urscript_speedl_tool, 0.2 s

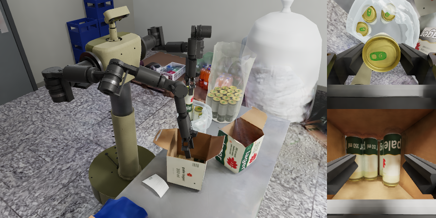R 132 812 803, 21 94 -28, -28 -21 -93, 76. L 150 666 1160, 0 100 -5, 17 -5 -98, 54. Camera 982, 0 56 83, 100 0 0

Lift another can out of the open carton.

speedl(in_tool([-0.007, -0.005, 0.044, -0.12, 0.01, -0.03]), a=5) # right
rq_move(1) # right
speedl(in_tool([0.000, 0.000, 0.000, 0.00, 0.00, 0.00]), a=5) # left
rq_move(121) # left
